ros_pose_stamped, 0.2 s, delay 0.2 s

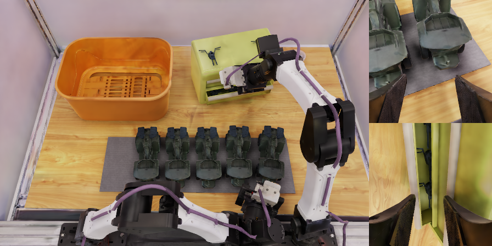R 477 -173 135, 35 43 -83, 87 18 46, 36. L 122 -189 69, 91 -35 -22, -36 -93 -1, 64. Camera -183 21 969, 51 2 -86, 1 -100 -1
right_pose: {position: {x: 0.4768, y: -0.1731, z: 0.1345}, orientation: {x: 0.570, y: 0.768, z: 0.290, w: 0.011}}
right_gripper: {position: 0.0361}
left_pose: {position: {x: 0.1215, y: -0.1887, z: 0.0690}, orientation: {x: 0.768, y: -0.145, z: 0.614, w: 0.109}}
left_gripper: {position: 0.0637}

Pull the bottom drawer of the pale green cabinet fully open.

right_pose: {position: {x: 0.4589, y: -0.1788, z: 0.1362}, orientation: {x: 0.571, y: 0.768, z: 0.290, w: 0.010}}
left_gripper: {position: 0.0646}
